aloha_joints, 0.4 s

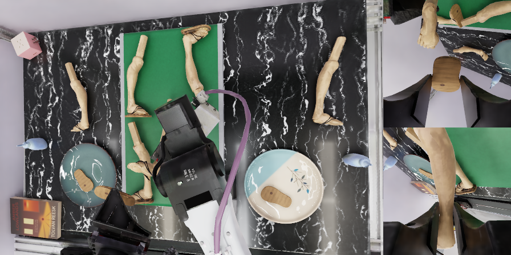R joints 23 128 128 -76 -27 61, 384 -23 194, 4 52 -86, -54 -71 -45, 20. L joints -59 101 107 -70 -33 63, 303 43 287, 66 -2 -75, -68 39 -62, 42. Camera 453 -198 705, -1 20 -98, -1 -98 -20
[-1.031, 1.769, 1.876, -1.228, -0.583, 1.092, 0.48, 0.408, 2.229, 2.242, -1.318, -0.469, 1.063, 0.23]

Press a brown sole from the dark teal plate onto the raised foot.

[-1.052, 1.840, 2.001, -1.246, -0.554, 1.285, 0.00, 0.408, 2.229, 2.242, -1.318, -0.469, 1.063, 0.00]
